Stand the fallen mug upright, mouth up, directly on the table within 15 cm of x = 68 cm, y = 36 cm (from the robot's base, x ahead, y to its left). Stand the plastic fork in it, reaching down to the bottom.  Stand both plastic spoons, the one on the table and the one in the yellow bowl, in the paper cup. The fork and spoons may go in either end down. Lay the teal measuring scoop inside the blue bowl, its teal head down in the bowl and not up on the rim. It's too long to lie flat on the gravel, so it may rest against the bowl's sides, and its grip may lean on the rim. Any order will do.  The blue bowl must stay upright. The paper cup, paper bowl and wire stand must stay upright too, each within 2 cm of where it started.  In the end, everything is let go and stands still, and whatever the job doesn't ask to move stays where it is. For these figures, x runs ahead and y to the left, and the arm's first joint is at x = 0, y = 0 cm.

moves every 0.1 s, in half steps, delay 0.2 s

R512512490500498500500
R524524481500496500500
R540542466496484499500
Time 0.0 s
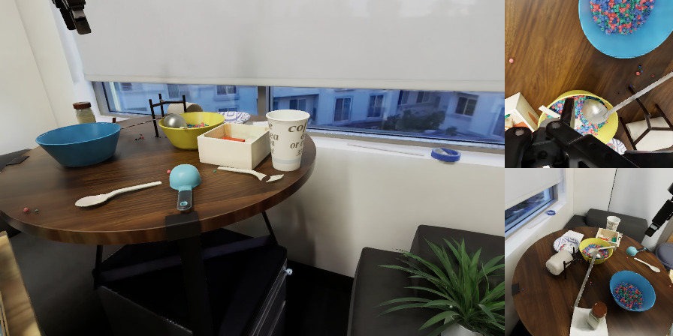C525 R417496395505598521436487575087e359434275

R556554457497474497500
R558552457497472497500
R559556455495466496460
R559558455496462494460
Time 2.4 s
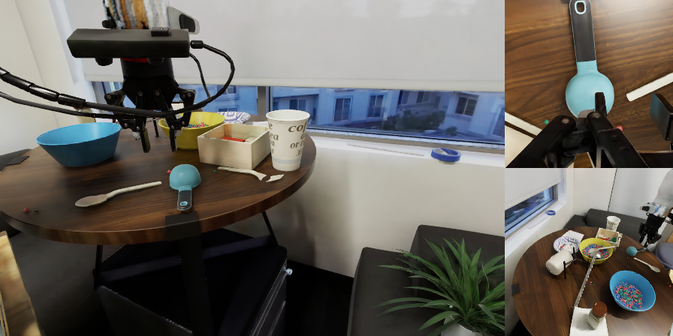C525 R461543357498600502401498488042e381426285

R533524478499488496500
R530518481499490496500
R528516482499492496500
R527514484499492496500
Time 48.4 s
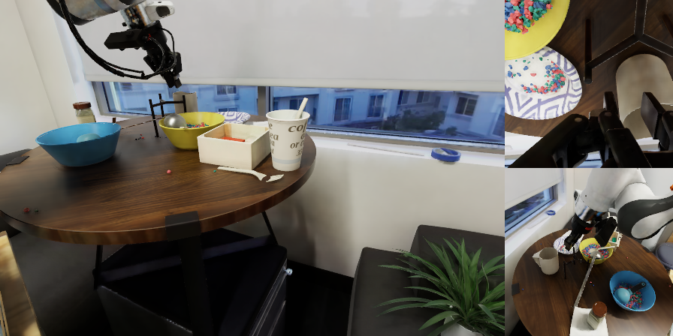C525 R443528458523593530416503555027e398429332

R527502408479482511500
R522498427482486508500
R527498425482486508500
R529502421482484508500
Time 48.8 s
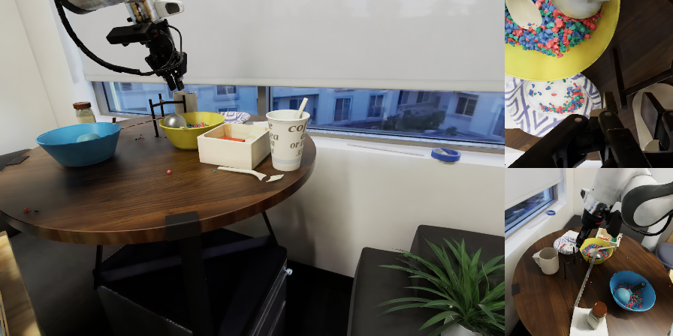C525 R447529446517596523412504548027e397427327

R532506412479482510500
R528502429485486507500
R528504429484486509500
R527508425481484510500
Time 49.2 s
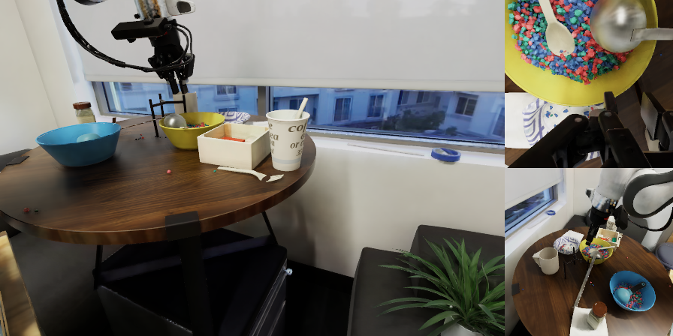C525 R452530435511598516408504540027e397426324

R529510419481484510500
R526508433485486507500
R523512442487490506500
R517514453490492505500
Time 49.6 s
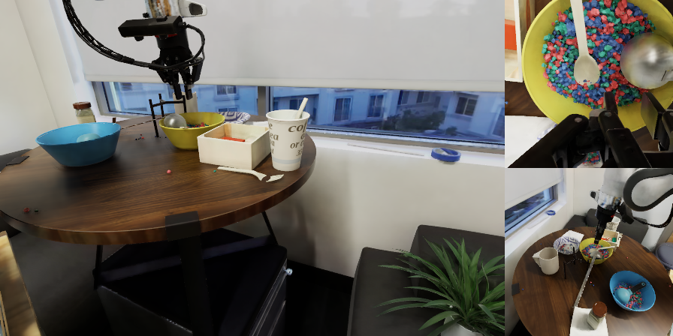C525 R457532425506600508405503532027e398426323

R513516458492494505500
R513514464492494505500
R511512470494496504500
R511508476495498502500
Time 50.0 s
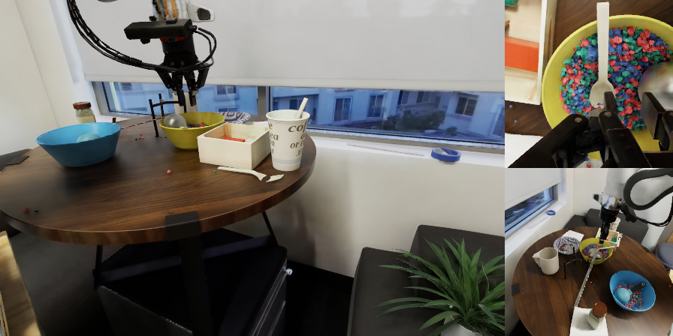C525 R460535418503600504404502527027e398426322

R509508480495498502500
R509506482495498502500
R509506480495498502500
R511508481495498502500
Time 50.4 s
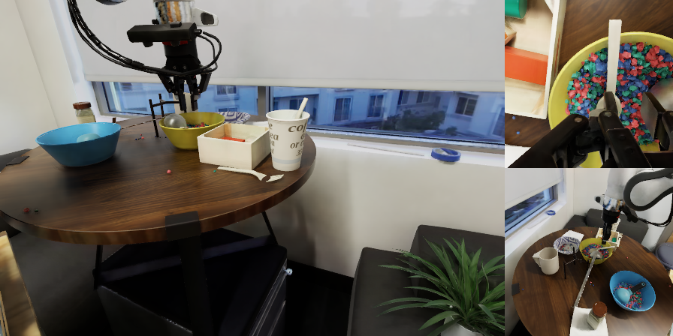C525 R461537415502600502403501525027e399426322

R509504486
R508502490
R506500496
R503498497
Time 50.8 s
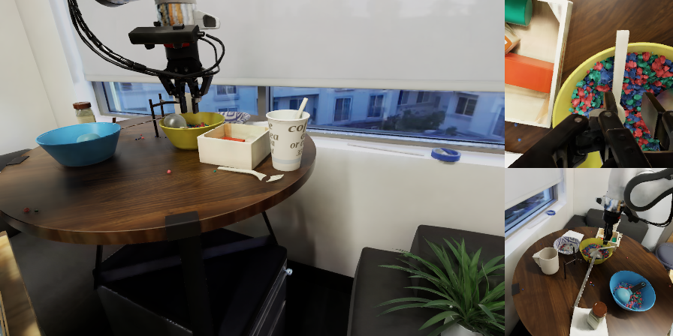C525 R462538413501600501403501524027e399426322

R503498497
R503498497
R505498498
R506498500
R505496504
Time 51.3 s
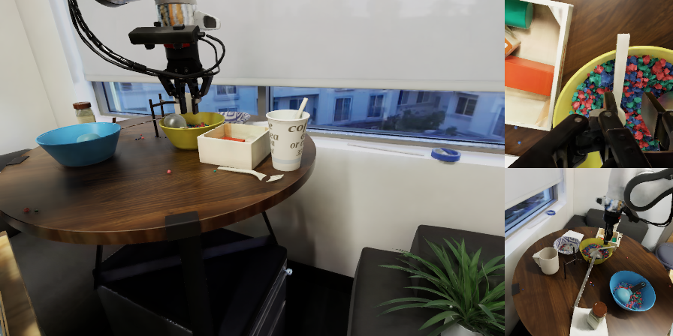C525 R462538412500600500403500524027e399426322

R502496505
R502498507
R501500504
R501502503
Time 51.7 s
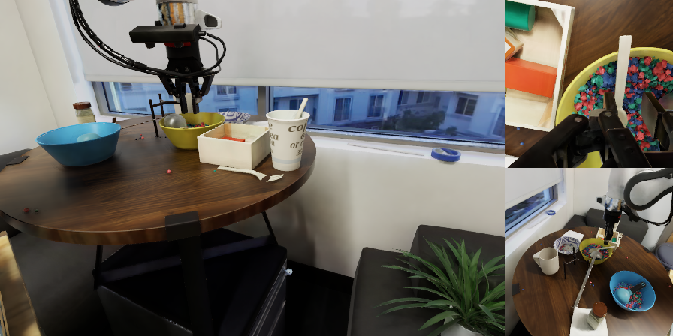C525 R462538412500600500403500525027e399426321

R504504501
R504504501
R502504501
hold
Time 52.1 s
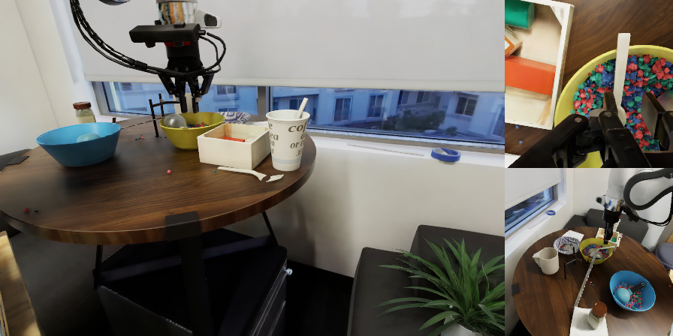C525 R462538412500600500403500524027e399426322

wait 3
R501512496510500497500
R499526491521498495500
R499538491531498492500
R493544485534496493500
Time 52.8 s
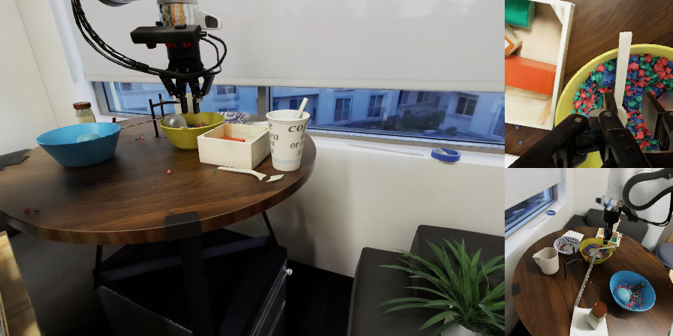C525 R463539413501600501403500524027e400426322

R490538481525498494500
R490530481517500495500
R490522486511500498500
R490516492509500499500
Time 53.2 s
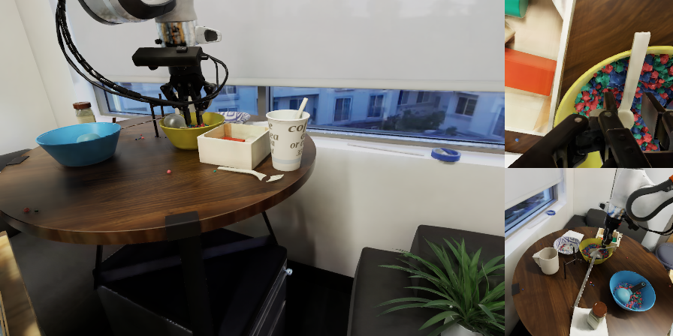C525 R464546413503599512403500522027e399426321

R494510494509500499500
R495506496507502498500
R495502496506502500472
R495502496506502500472
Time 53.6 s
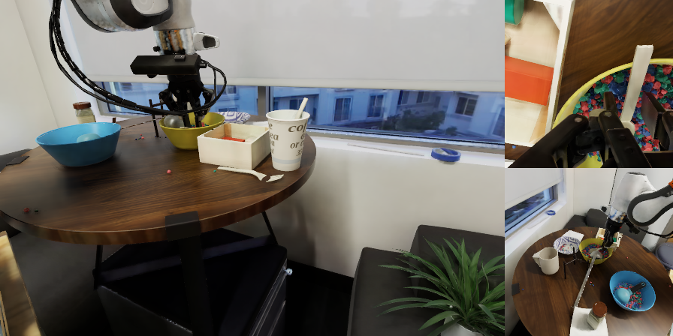C525 R463549412504599514402501522027e399426321

R495502496506502500476
R495502496506502500485
R496502494504500499491
R495502492503500499491
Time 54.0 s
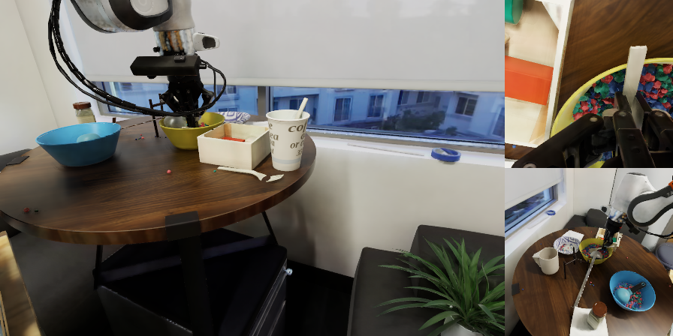C525 R463549412504599515403501523009e399426321

R495492492502500501491
R495482492
R496458492497508508491
R498436495494514511491
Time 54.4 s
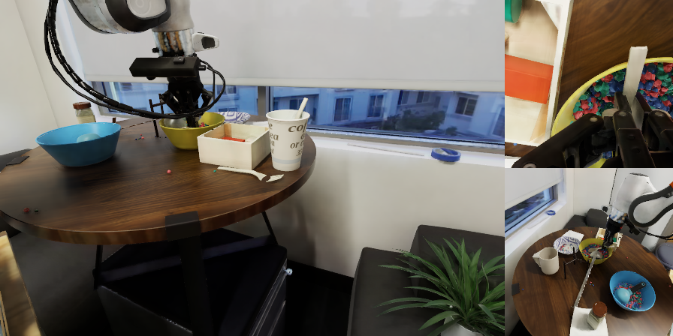C525 R463549412504598517403500523009e399426320

R499414496491526518491
R504400499487536523491
R508420503489530519491
R509448505493520514491
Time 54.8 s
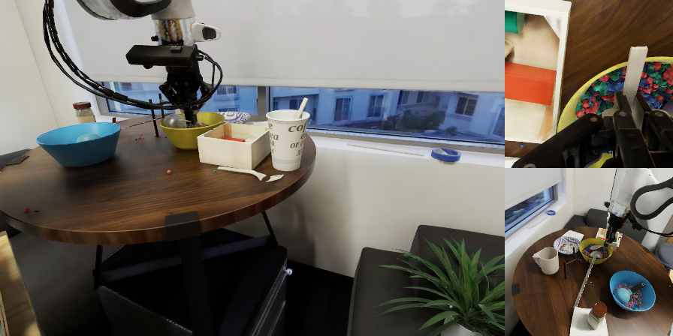C525 R463542410500599515405496530009e397425318

R506476506495512509491
R502490505494508504491
R502492505494506504491
R504492506494506504491
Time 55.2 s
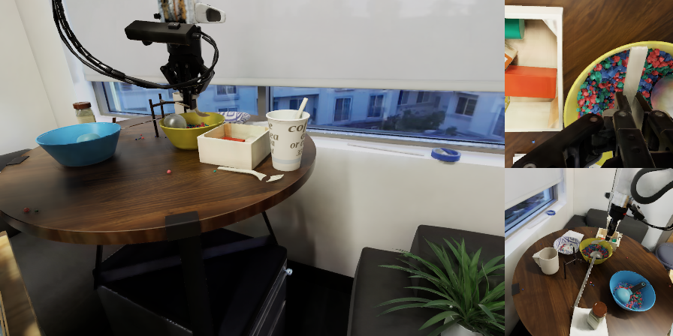C525 R463535410496599514408491538009e396424316

R506494506495504502491
R508496507
R507500505
R506504502
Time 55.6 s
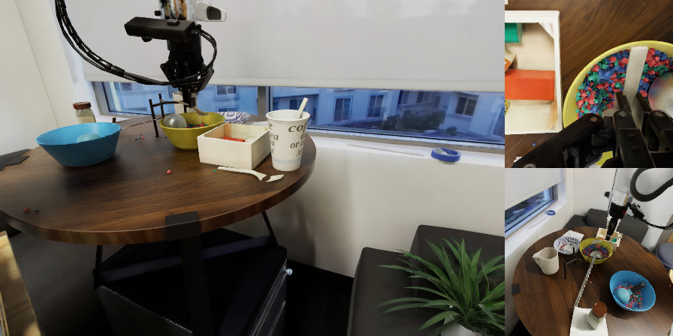C525 R463534410494599512409490540009e396425317

R503504499
R501502496
hold
hold
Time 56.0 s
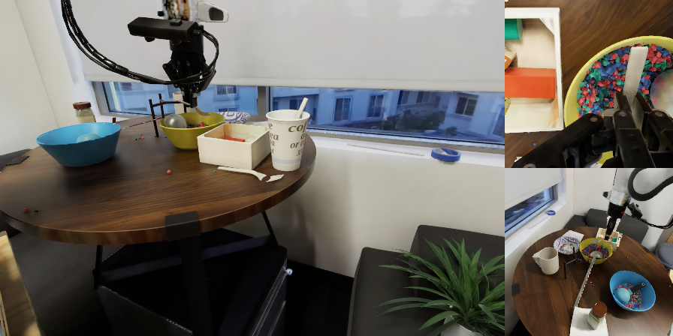C525 R464534411494599511409490540009e397425318

hold
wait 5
R504476495499506504491
R512454491497514508491
R523442485494526517491
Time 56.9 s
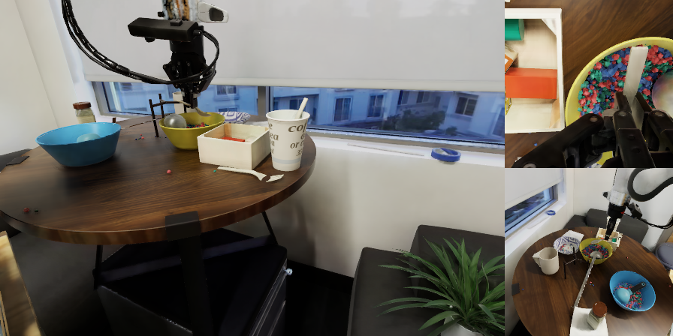C525 R464534411494599511409490540009e398425318

R532438482492534523491
R538446482490540528491
R542454485490544533491
R546466491491546535491
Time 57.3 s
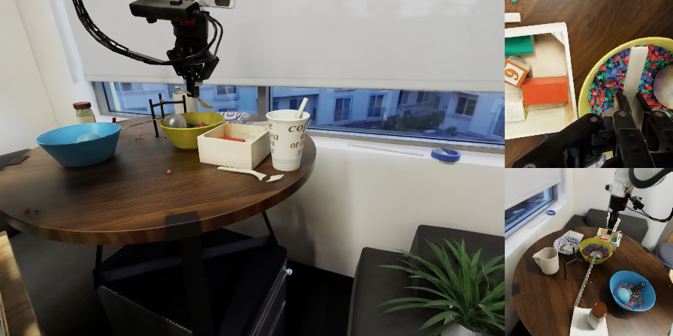C525 R467526407490599507415487552009e398425317

R551474495491546535491
R554480498491546537491
R554480498491546537491
R556482499491548537491
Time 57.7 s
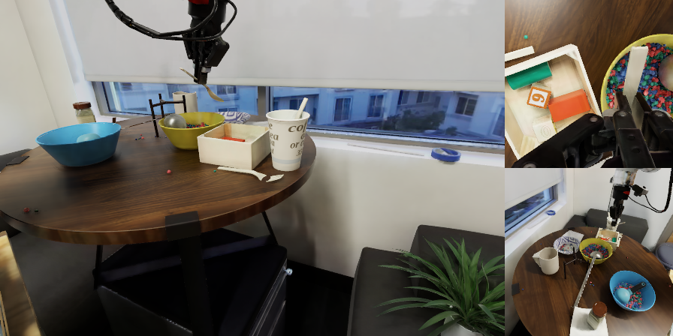C525 R473519402477597505432480571009e403426319

R558482500489548536491
R558482498490546535491
R560482498490546535491
R560482498491546535491
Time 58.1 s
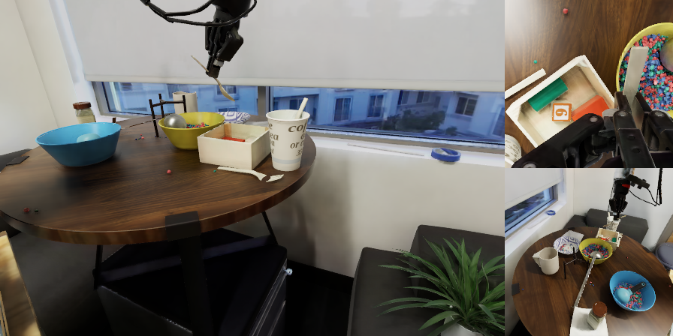C525 R480515398463593506455476586009e411429323

R560484498491546535491
R563486497491546535491
R563486497490546535491
R565488498490546535491
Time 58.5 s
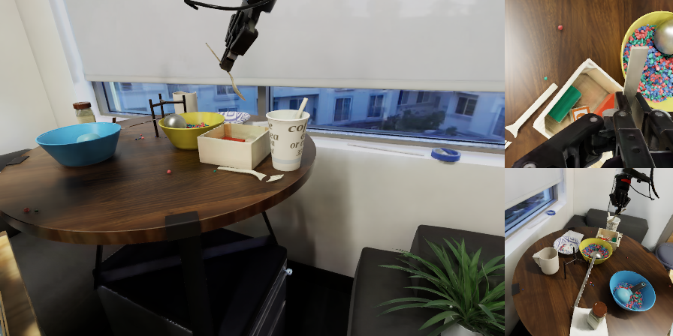C525 R487511393451587511480477595009e421434326

R565488498490546535491
R566490499490546535491
R567490497490546535491
R568492495490546533491
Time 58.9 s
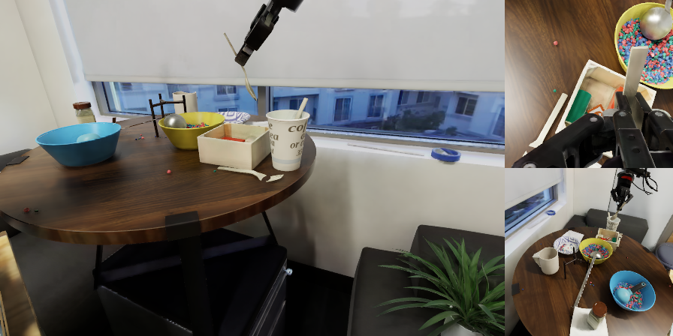C525 R495508389442579518507483598009e430439327

R568494495490546533491
R574496491490544533491
R579498488490544533491
R566532494493532525491
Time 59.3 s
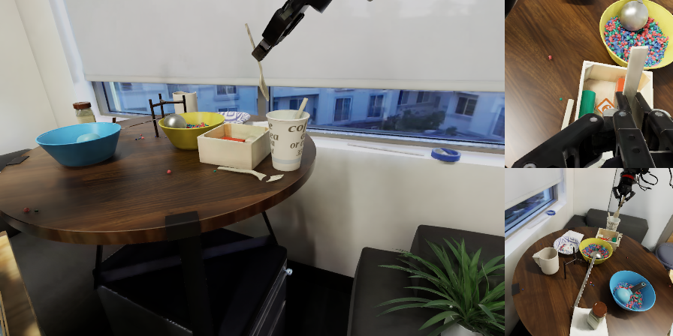C525 R504506385436571529533492594009e440446326

R549566499496518516491
R531588507498508510491
R517594519502504507491
R513590522
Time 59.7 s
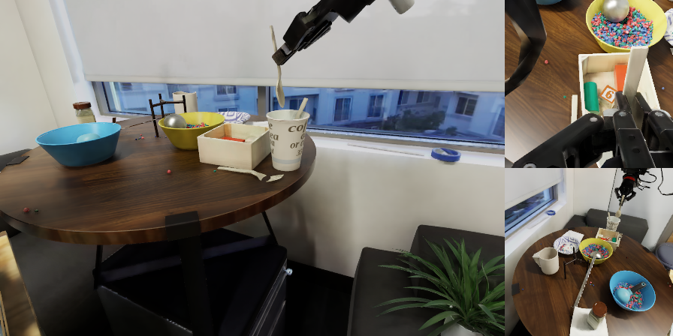C525 R512510380433565536548501588009e448454324

R510580521
R505570521
R501560520506500496491
R499552519504500495491
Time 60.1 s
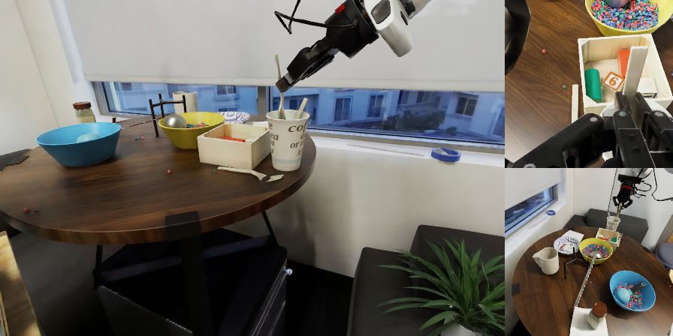C525 R514521380431563536549503587009e451458325

R500546517
R499538515
R500536513
R500538513
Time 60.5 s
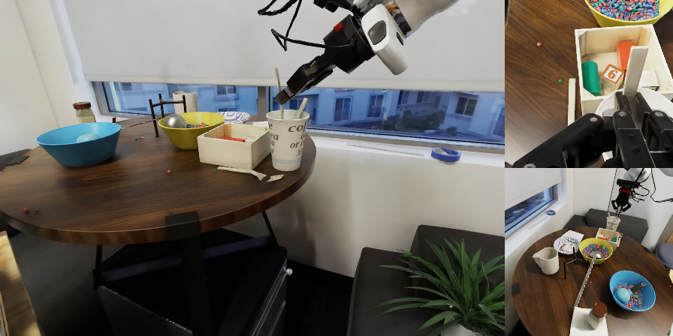C525 R514526381432563537550503587009e451459325

R500540513
R500542513
R500540513
R500534511503498497514
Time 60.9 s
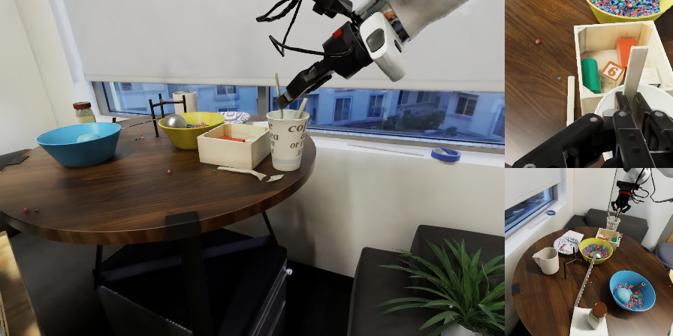C525 R514528381432563537550502587009e451459325

R502528511503498497513
R502524511501498496512
R502522511501498496510
R502522511
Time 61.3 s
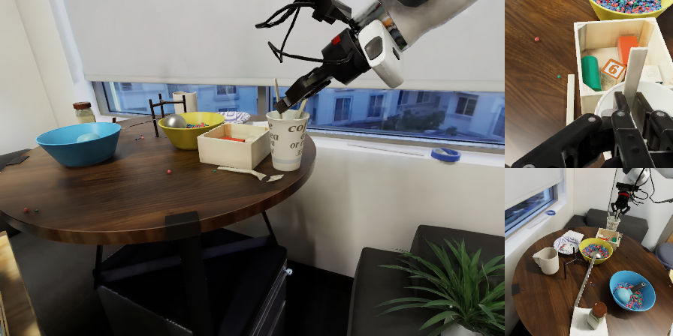C525 R514530381431562537550503587015e451459326

R502520511
R501516509
R501508504
hold
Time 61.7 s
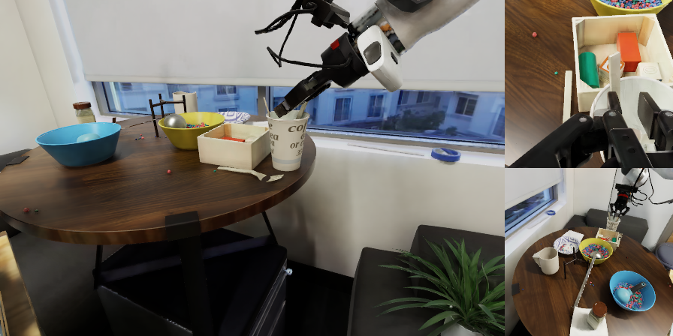C525 R514532382432563537549502587022e451460327

R502496501
R502494501
R499494502
R499494502
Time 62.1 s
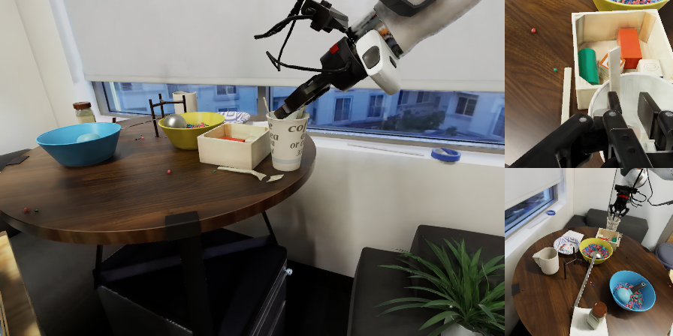C525 R514534382432564536548502588022e451460327

R497496501
R497496501
R498496499
R498496499
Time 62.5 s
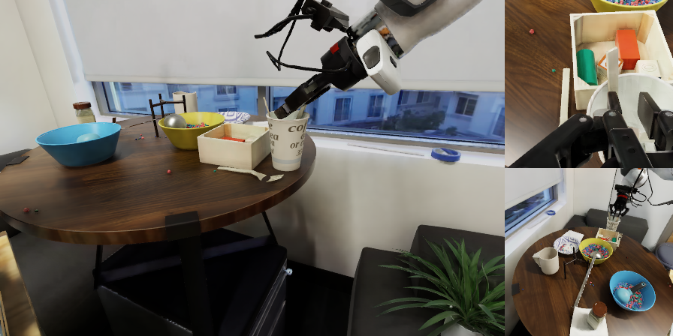C525 R514533383432564537549501587022e451460327

R498496499
R498496499
R498496499
R498496499
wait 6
R509482493
R519464488
R536434471502502501500
R550410456502506501500
R549440437499508502540
R543482424499508502540
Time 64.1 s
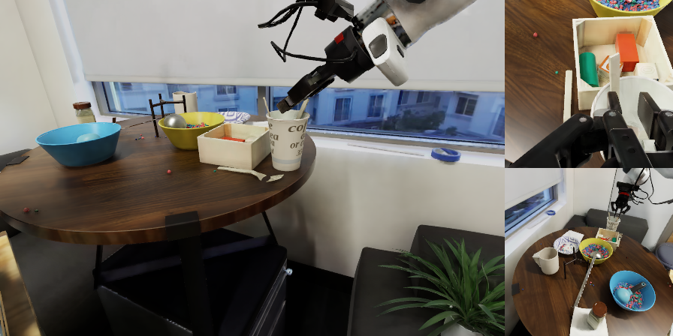C525 R516528380433563538549500587022e452460325

R529520425499506504538
R516556433499506504529
R502578441499504504521
R495592445499502502512
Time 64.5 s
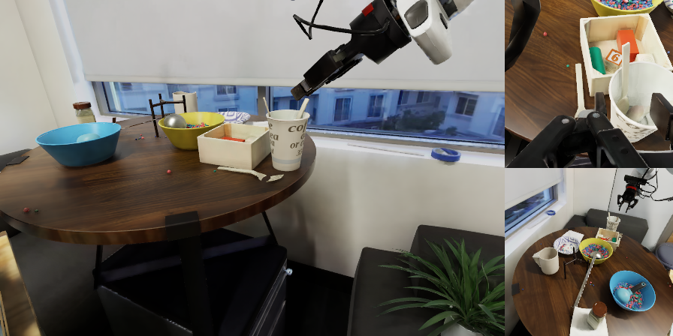C525 R522522369435563543555500584046e453460320

R487602453498504499500
R483604458
R479596463497504497500
R481570470
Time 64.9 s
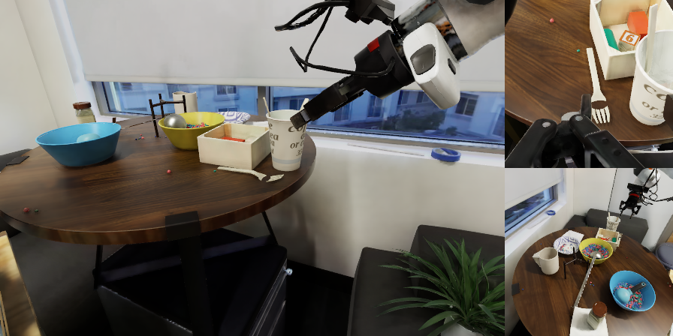C525 R521533362435560546558500581063e454460318

R479556482
R478544490498500495500
R478538496496500494500
R479534499496498494500
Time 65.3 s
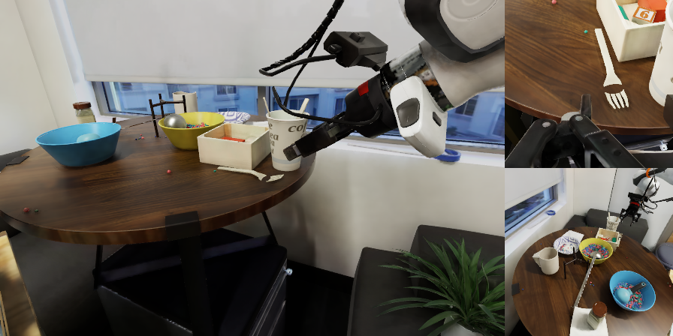C525 R518544359436559548561501580063e454459318

R480530501496498494500
R485528501496498494500
R487526500498498495500
R490524498498498495500
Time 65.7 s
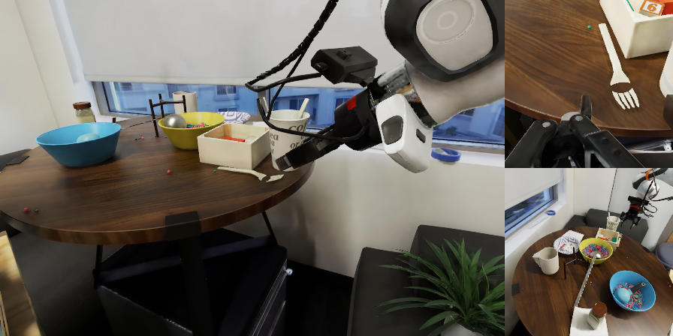C525 R515549359436559549562501579063e452458318

R492524499498498495500
R494522500498498495500
R497516501498498493500
R502510501498498493500
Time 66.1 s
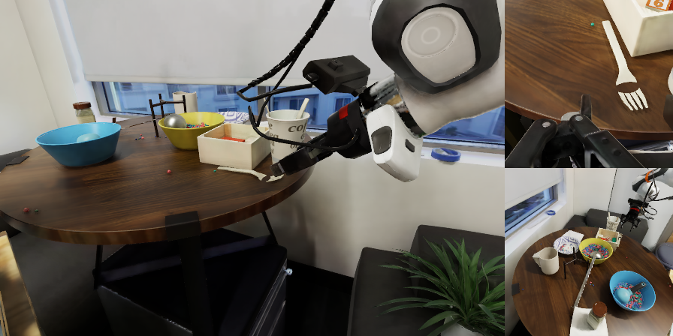C525 R513551359436559549562502578063e452457318

R504506501498498493500
R504504499498496493500
R504506499498496495500
R504506499498496495500
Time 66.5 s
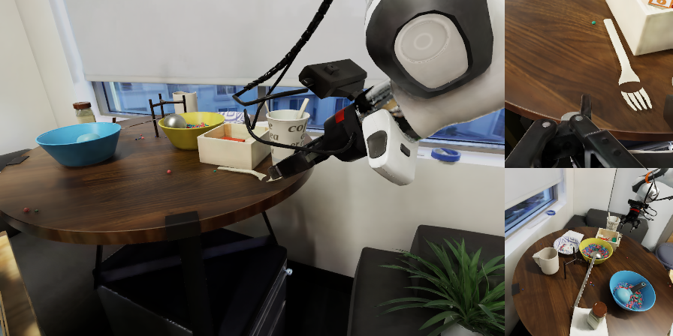C525 R512552359437559549562501578063e451456318

R503506497
R502506494
R500504494
R500502494
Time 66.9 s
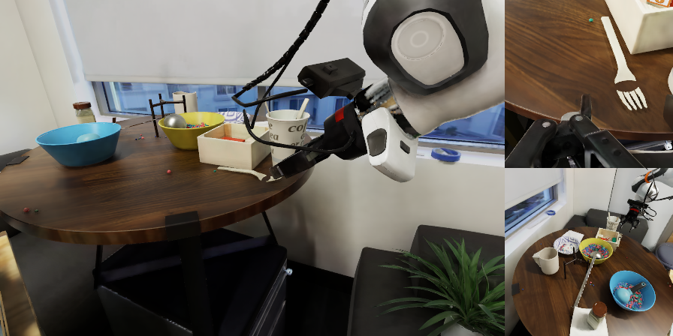C525 R513553360437561549561500579063e451456319

R499502496
hold
hold
hold
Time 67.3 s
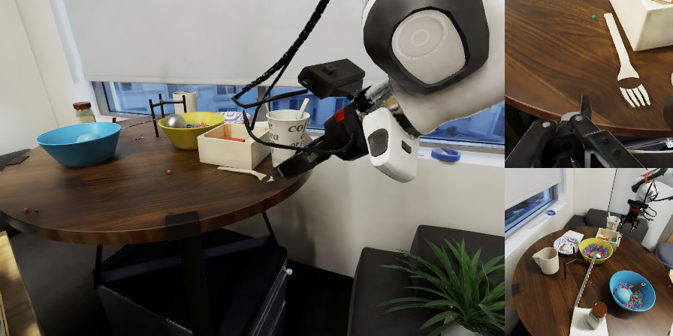C525 R513553359437562548561500579063e451456319

hold
R490512511
R482524521499498502500
R475532527
R472534530
R476530525
R479524522
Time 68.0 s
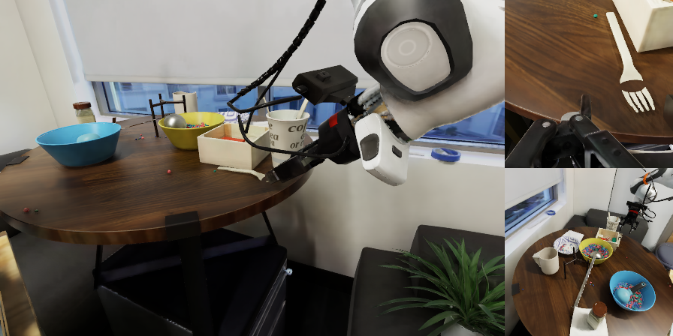C525 R510556361437562547560501580063e451456321

R483516517
R488510517
R493504514
R495498513
